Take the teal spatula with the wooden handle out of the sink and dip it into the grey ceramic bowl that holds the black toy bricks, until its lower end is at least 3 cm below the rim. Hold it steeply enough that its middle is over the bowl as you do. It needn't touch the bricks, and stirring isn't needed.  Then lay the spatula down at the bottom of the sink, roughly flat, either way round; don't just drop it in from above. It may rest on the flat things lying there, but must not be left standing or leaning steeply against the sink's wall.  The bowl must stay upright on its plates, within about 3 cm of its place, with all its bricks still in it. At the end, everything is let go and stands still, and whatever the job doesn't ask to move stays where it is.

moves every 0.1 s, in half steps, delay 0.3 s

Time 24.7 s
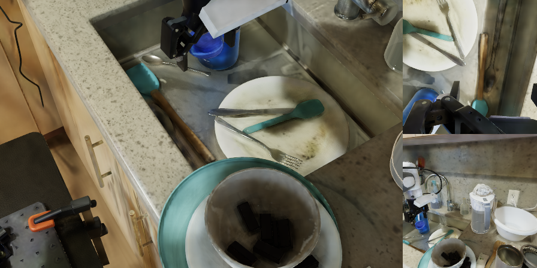C556 R500658394500600499418499443088e435528318

hold
hold
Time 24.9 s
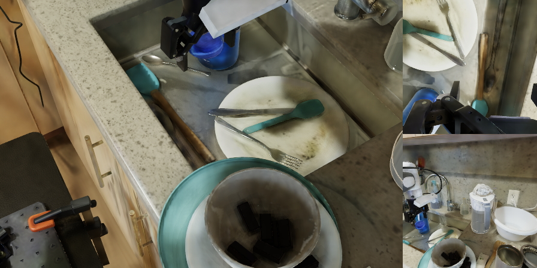C556 R500658394500600499418499443088e435528318

hold
hold
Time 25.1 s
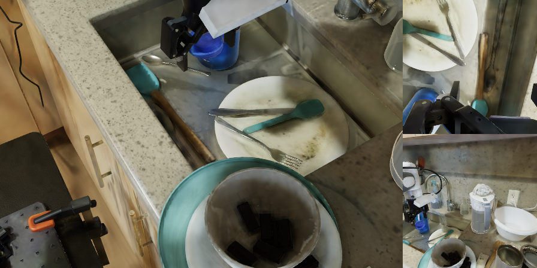C556 R500658394500600499418499443088e435528318

hold
hold
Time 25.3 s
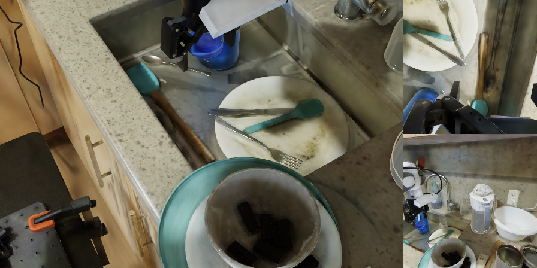C556 R500658394500600499418499443088e435528318

done
